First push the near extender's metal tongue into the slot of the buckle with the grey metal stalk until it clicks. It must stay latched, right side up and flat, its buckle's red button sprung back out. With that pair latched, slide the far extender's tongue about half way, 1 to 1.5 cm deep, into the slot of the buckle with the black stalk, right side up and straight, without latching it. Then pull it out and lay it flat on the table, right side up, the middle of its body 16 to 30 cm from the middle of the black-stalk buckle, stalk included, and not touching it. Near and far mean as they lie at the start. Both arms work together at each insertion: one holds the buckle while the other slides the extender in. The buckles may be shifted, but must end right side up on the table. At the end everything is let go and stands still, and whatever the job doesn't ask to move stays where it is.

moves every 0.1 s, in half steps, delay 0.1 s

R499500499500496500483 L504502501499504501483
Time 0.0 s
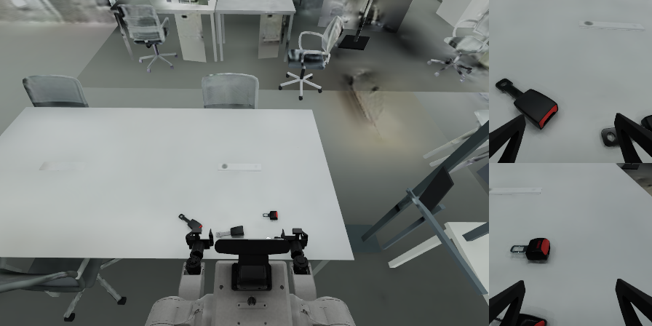C552 R565802376500538592600501499089e559787217 L447801376502539592600497499089e450787217

R498506493499494499483 L507502501497510503483
R498510490496484496492 L520504502496524504491
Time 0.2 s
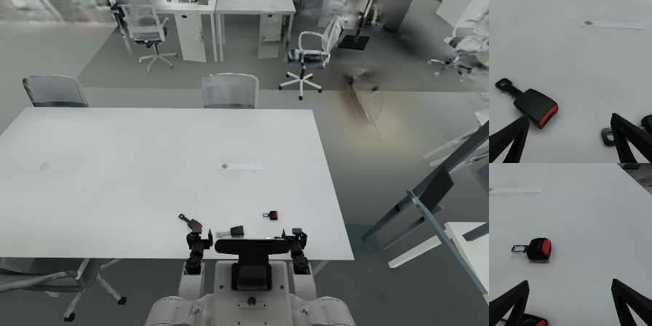C552 R564802376498538592600501501071e560787217 L448801376504540592600497497071e449787217

R497510489493476496500 L527504506496532507500
R497514483491466495500 L533508509496542510500
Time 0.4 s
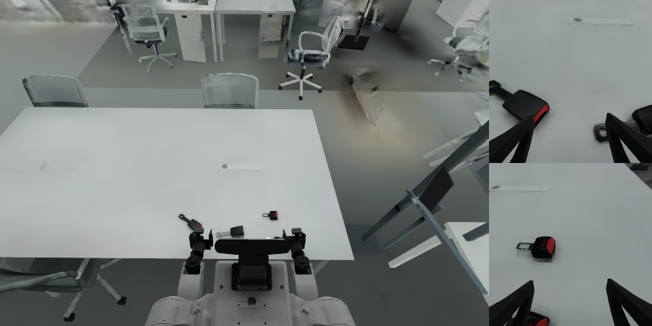C552 R563802376491540591599500510072e566787218 L451802376513541590599498486071e443787219

R495514482491460492500 L539508512495546511500
R500514486494474492500 L523506508495532509500
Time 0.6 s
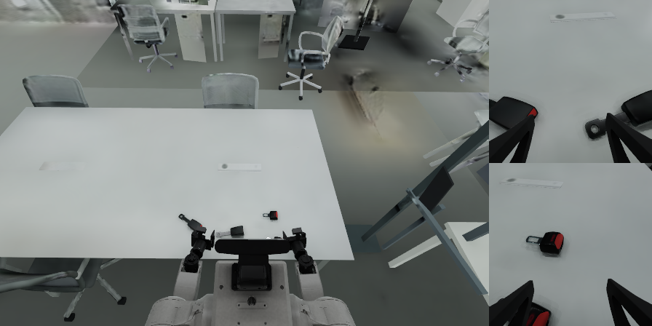C552 R562802375479542588597499524072e575786218 L457803377527544586596500470071e433787222

R501516484491470492500 L523504511496534510500
R490518482491466495500 L538508509495546509500
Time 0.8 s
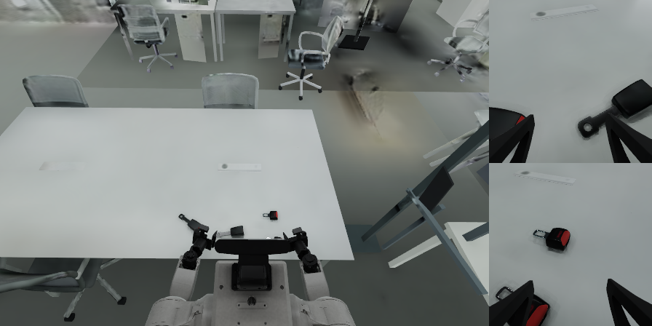C552 R563803374475543587595496530072e582785219 L458803378532545583593502463071e427787225

R494516483491468495500 L530508506496534507500
R498518484491464492500 L517502514498532511500
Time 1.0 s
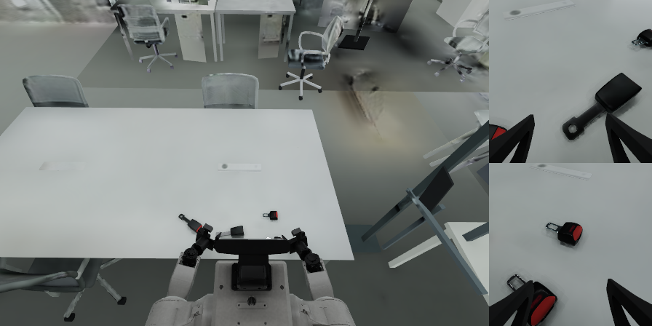C552 R561805372463548580590496544072e591783220 L464805378546548575585502447071e419787230

R492516485493460493500 L530506512495542511500
R498512490494468492500 L526506508495532509500
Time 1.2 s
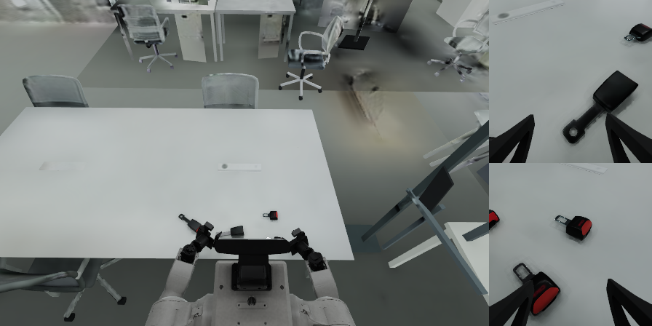C552 R560806370454550573583496555072e599781223 L470806377555550566576501435071e412786236

R498512490494464492500 L510500518499530510500
R485516483490454493500 L526508513495540509500
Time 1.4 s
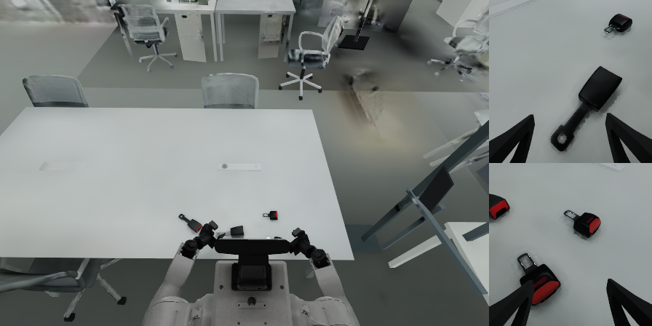C552 R560807370447553567576495564072e608778227 L470806379559552562571503430071e405785243

R487522482490448490500 L547514508492552512500
R498518490491448489500 L525500523498542511500
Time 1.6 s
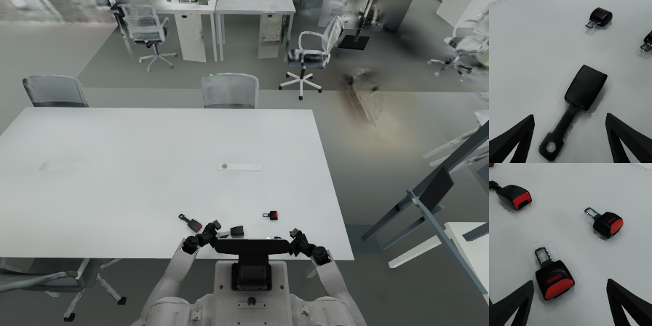C552 R557809367437557554563497577072e616775232 L478809377569556546555500417071e400784251

R503510497496468493500 L508496524502530510500
R501508499496472493500 L511502521500530508500
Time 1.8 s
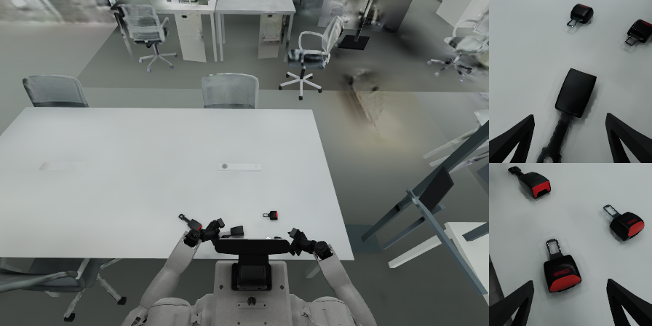C552 R557810367433559545554497584072e622773237 L479808379572557540547502412071e397783258

R494508495497482497500 L513508507497524506500
R494518489493472496500 L517512508496528507500
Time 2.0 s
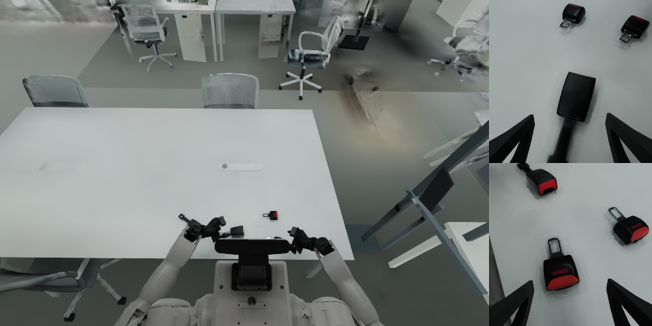C552 R556810366430561538546497589072e625771242 L482809380574559531538501408071e395782264

R501508499497482497500 L507504512499522507500
R504506504497482494500 L509506517499526507500
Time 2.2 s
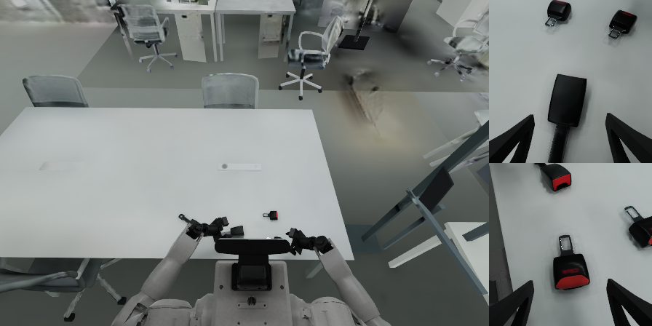C552 R555812365428562530538499592072e628770245 L485811379576561523529500404071e394781269

R500506503498480496500 L515510514499530507500
R494516495497484497500 L510514512499520507500
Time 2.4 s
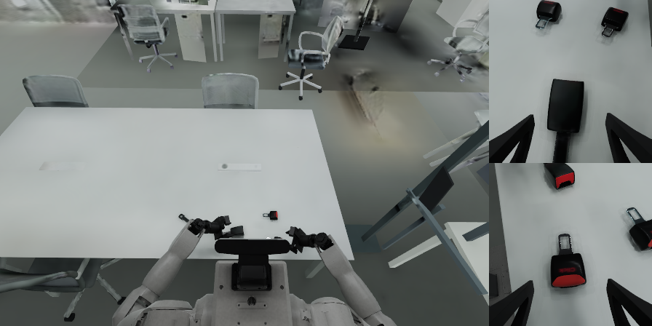C552 R555812365426564523530500595072e630769250 L487813379577563512516499401071e394780277

R499512504 L502506516502508504500
R500508500 L496504507
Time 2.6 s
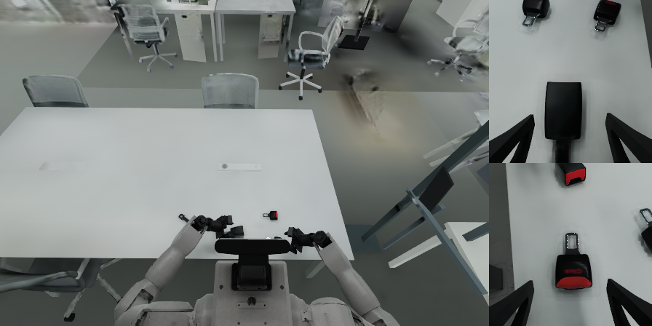C552 R555813366427564522528500596072e631769252 L488813381576564510513500401071e394780280

R500508497 L492504503
R498506496 L493504499
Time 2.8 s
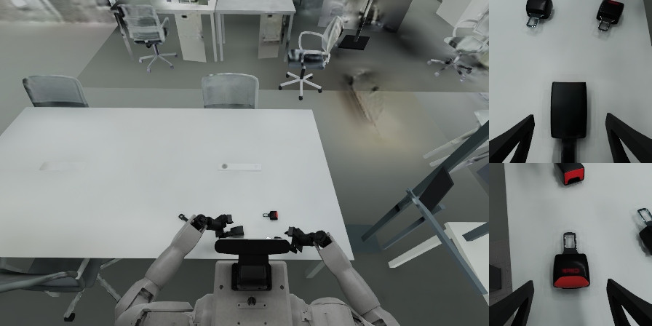C552 R555813366427564522528500596072e631769252 L488813382576564510513500401071e394780281

R498506496 L494502497
R498506496 L494502497
R498506496 L494502497
R498504496 L496502499
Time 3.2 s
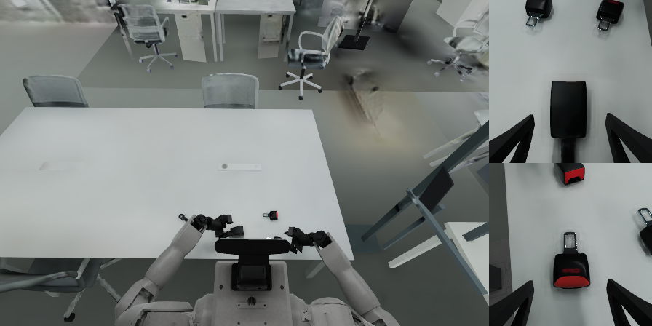C552 R555813366427564522528500596072e631769252 L488813382576564510513500401071e394780281

R500504497
hold
R493514502 L504512501
R487526505 L510526504
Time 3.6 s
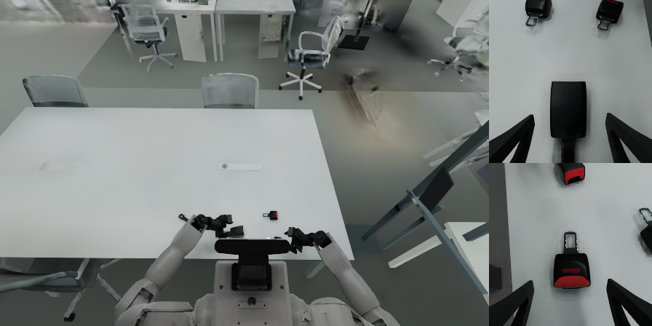C552 R555814366427565522528499596072e630769252 L488814382576564510512501401071e394780281

R480534506500498500500 L514538505
R481528512501496501500 L519534504
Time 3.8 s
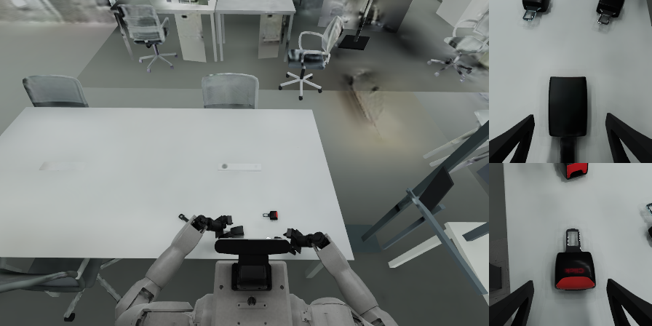C552 R552819365427565521527500596072e629771252 L488818381576565509512500401071e395780281

R486522515 L519526504
R492516512 L513518507500502500500
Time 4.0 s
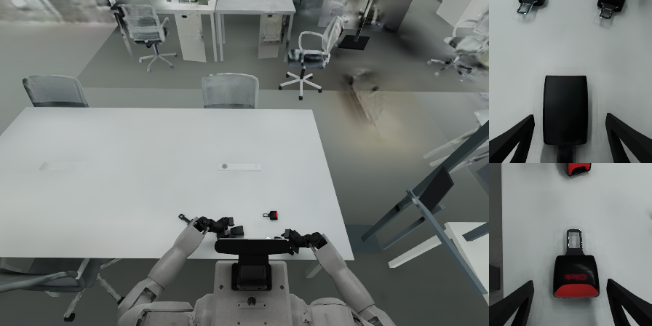C552 R551821366426564520526500597072e627772254 L490821381576565509512499401071e397781281

R495508506 L506510508
R493508504 L506506508
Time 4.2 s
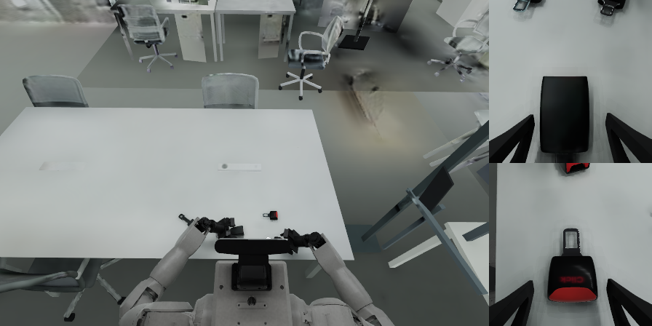C552 R550823367426564520526500597072e626773254 L491823381576565508511499401071e398782281

R493510504 L506508505
R492512506 L507512504
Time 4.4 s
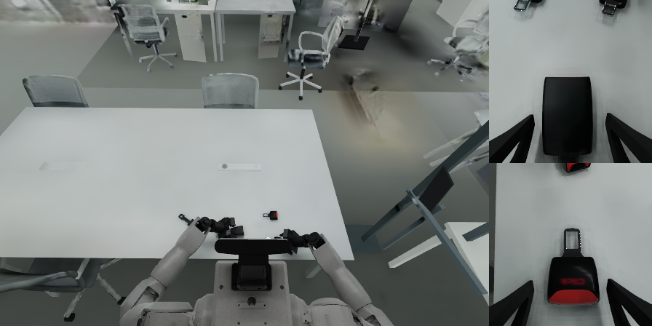C552 R550824367426565520526500597072e626773255 L491823382576565508511500401071e398782282

R492510506 L509512503
R495506506 L507506504
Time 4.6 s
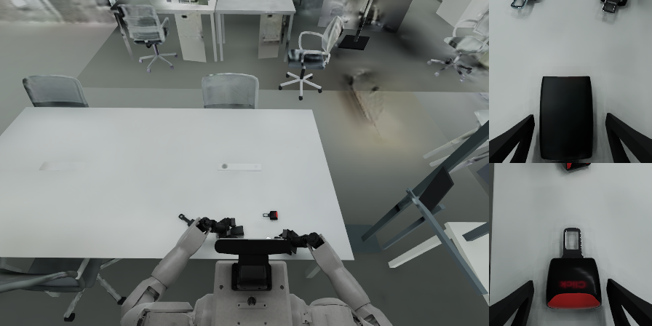C552 R549825367426564520526500597072e625774255 L492825382576565508511499401071e399782282

R496502504 L504502504
R497502503 L503504506
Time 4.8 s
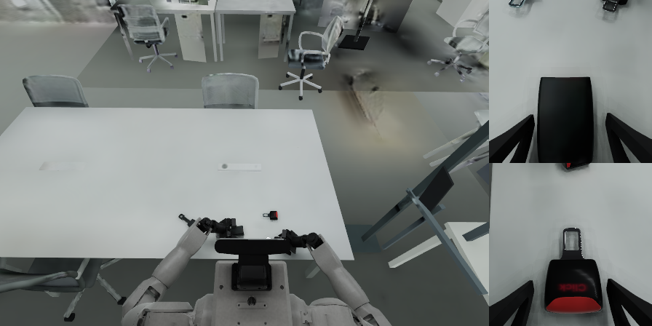C552 R549826367426564520526500597072e625774255 L492825382576565508511499401071e399783282

R497502503 L503504506
R497502503 L504504504
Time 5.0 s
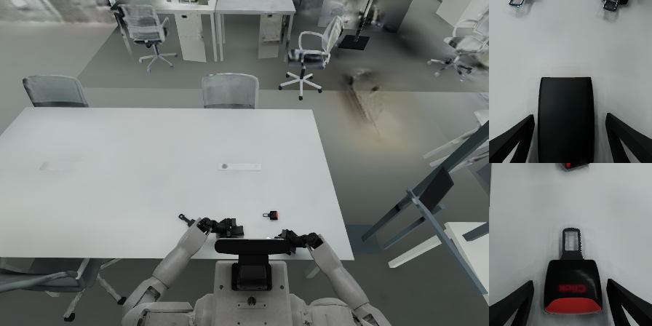C552 R549826367426564520526500597072e624775255 L492826382576565508511499401071e400783282

R497500503500500500464 L503500503501498499464
R499498504500500500464 L500500503500498500464
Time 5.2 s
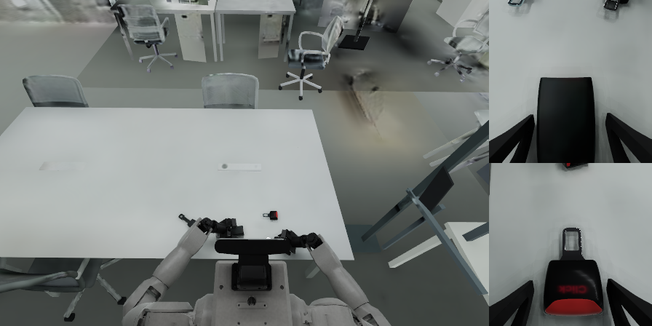C552 R548826367426564520526500597058e624775255 L493826382576565508511500401058e400783282

R500498503500500500478 L500500503500500500478
R500498503500500500483 L501498501500500500486
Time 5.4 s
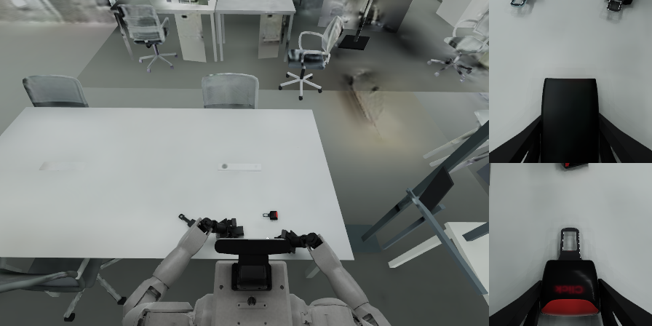C552 R548826368426564520526500597053e624775255 L493826382576565509512500401051e400783282

R500498500500500500483 L500500500500500500485
R500500500500500500483 L500500500500500500485
R500500500
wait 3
R499496501 L500498500
R499494501
R496488504500498500490 L500496500
R492484506 L500494500
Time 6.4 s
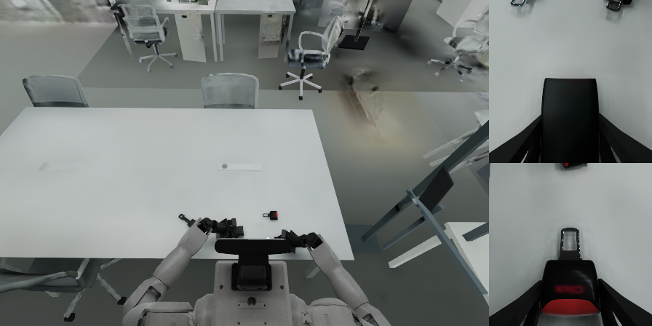C552 R548826368426565520526500597053e624775256 L493826382576565509512500401051e400783282

R467478521501492501490 L500492500500504500490
R446480531500486500490 L501490499500510500490
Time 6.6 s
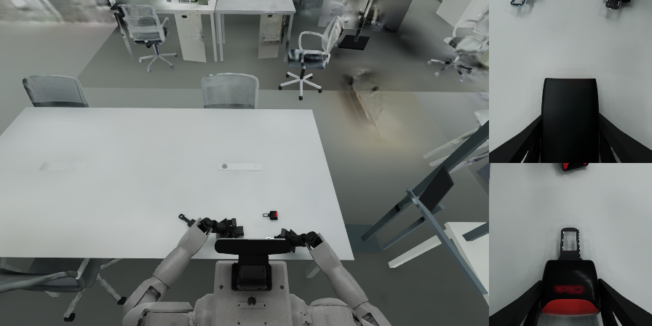C552 R547825368426565519525500597053e624775257 L493826382576565508511500401051e400783282

R425484548501484501490 L506490503500514500490
R446484543504490501490 L504490507503508500490
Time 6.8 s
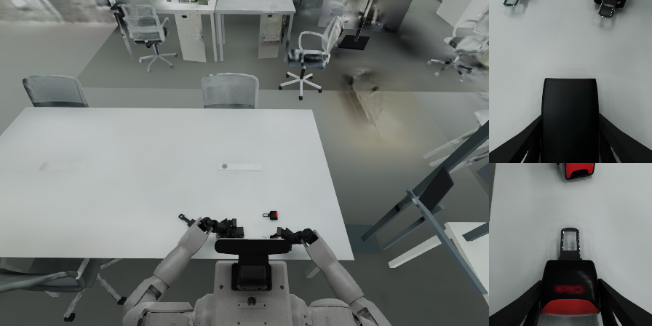C552 R539824372425565513518501598053e621778264 L494826381576565503506498400051e400783284

R443488546504490501490 L506488511504508498490
R464498529500492500490 L504492504501506499490
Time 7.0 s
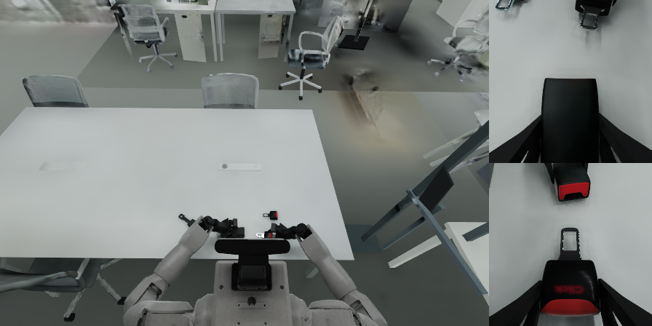C552 R534822376425564512515499599053e617780270 L494826381576565502503499400051e400782286

R463506525500490500490 L504494507501510499490
R458504527501490501490 L506496505503514500490
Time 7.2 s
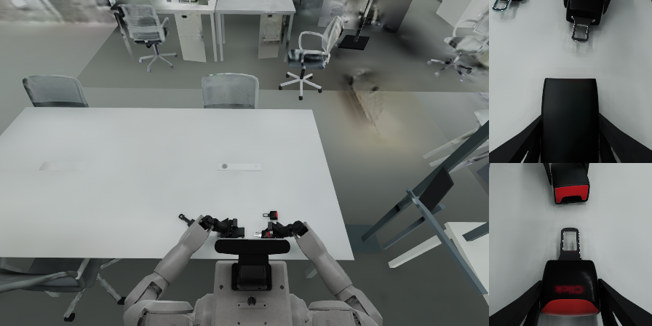C552 R530824377424565509512500599053e615781274 L494826381576565499500499400051e400782287

R467510524501494501490 L506498508503514500490
R475512515 L503500511503512500490
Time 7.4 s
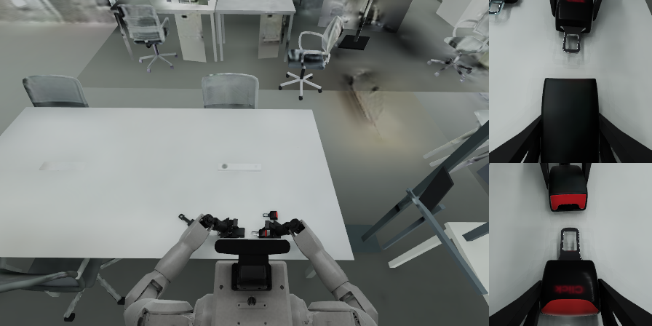C552 R527825381424565507510500600053e612782277 L495826381576565495495499400051e400782289

R480510503 L503502506501506499490
R482506499 L503502506
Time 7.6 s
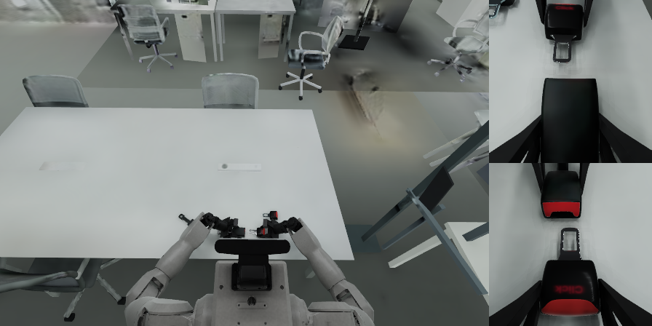C552 R525826381424564507509500600053e611783278 L495826381576565493492500400051e401781290

R486502500 L502502504
R489502500 L500502503
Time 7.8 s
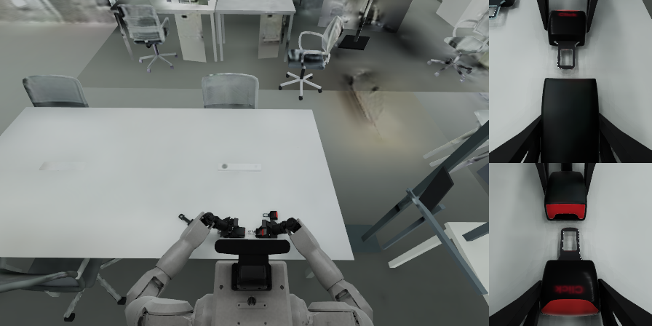C552 R523826380423564507508500600053e610783278 L495826382576565493491500400051e401781291

R494502500
hold
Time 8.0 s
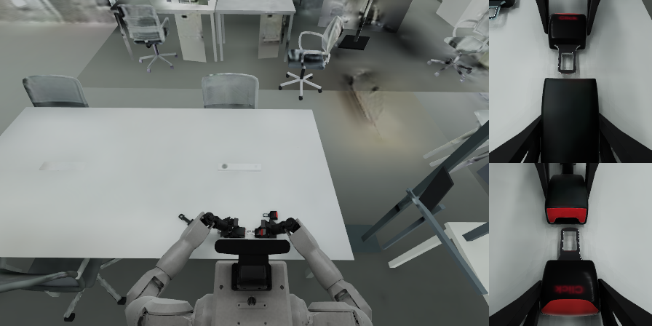C552 R522826380423564507508500600053e610783279 L495826382576565493491500400051e401781291

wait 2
R493502499
R484502496
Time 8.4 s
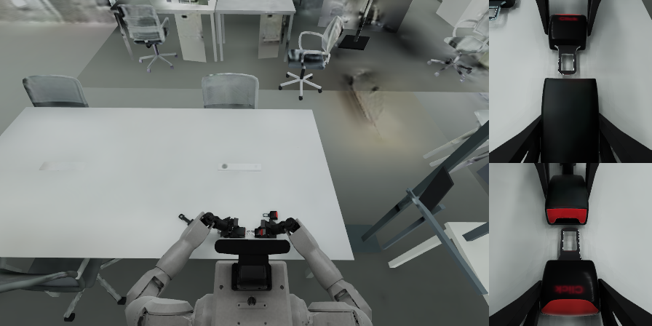C552 R522826381423564507508500600053e609784279 L495826382576565493491500400051e401781291

R477502495
R473502497
